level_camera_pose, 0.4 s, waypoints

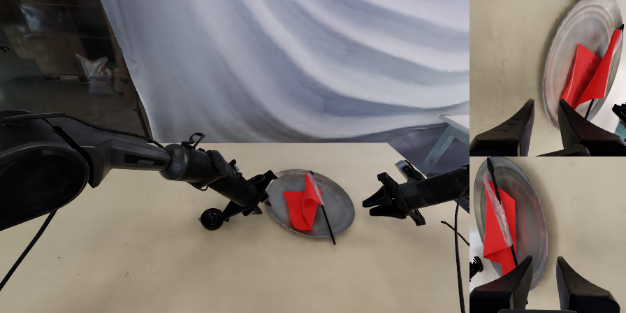R 372 427 362, -58 77 28, 70 64 -32, 25. L 82 427 362, 59 77 25, 71 -64 29, 24. Camera 484, 1 60 80, 100 -2 0
R593607341442577528570564468025 L520607341559577525571436529024

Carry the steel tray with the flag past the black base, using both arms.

R589614343442577527570564468025 L525614343559577525571436530024
